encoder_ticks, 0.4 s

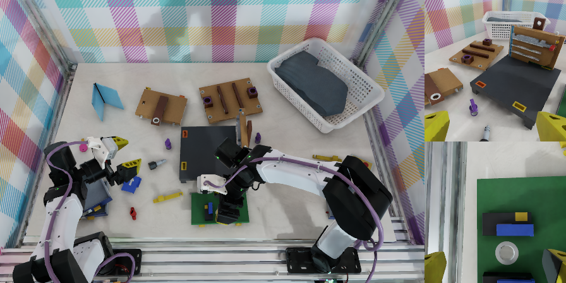R joints 49 93 55 -40 -30 -35, 140 -15 75, -26 47 -84, 96 4 -28, 76. L joints 17 55 23 -1 68 31, 259 224 188, 58 -78 -21, -80 -60 1, 69. Camera -159 -6 967, 50 1 -87, -1 -100 -1
2609,3105,2677,1592,1703,1648,76,2246,2669,2308,2033,2817,2401,69

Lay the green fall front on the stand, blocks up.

2616,3100,2662,1646,1736,1661,77,2246,2669,2308,2033,2817,2401,69
